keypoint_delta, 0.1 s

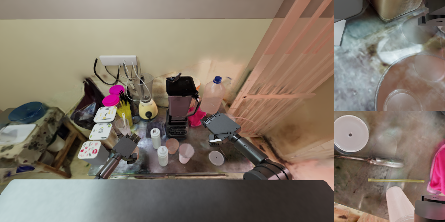R 248 533 307, 21 97 8, -6 9 -99, 95, tips -60 -41 149, -88 -147 147, -64 -168 144, -6 -90 64. L -236 715 286, -23 97 -11, -9 9 99, 116, tips -61 53 145, -89 182 129, -68 211 123, -11 105 32. Base. Head 0 49. Camera 818, 0 75 66, 100 0 0

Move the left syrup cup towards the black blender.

R500500500500500504500500496t500499500i500500500m500500500r500500500 L501520498499502502500499493i500500500m500500500 B500500500
